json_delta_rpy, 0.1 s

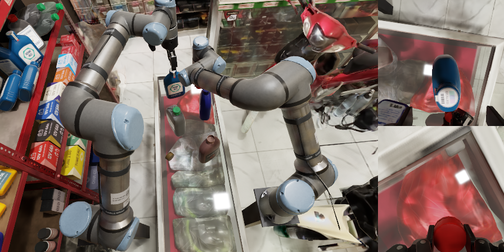R 697 -126 13, 0 0 -100, -50 -87 0, 38. L 655 15 249, 0 0 -100, 99 16 0, 87. Camera -113 -11 1025, 47 -3 -88, -9 -100 -2

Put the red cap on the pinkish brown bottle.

{"right": {"position": {"x": 0.1, "y": -0.2, "z": 5.6}, "grip": 0.00}, "left": {"grip": 1.00}}
